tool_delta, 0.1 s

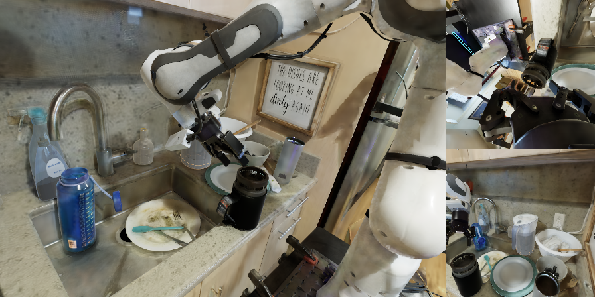R 82 313 573, 72 69 -6, -42 50 76, 88. Camera 687, 6 42 90, 99 -13 0

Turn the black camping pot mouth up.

R527509500512483475499
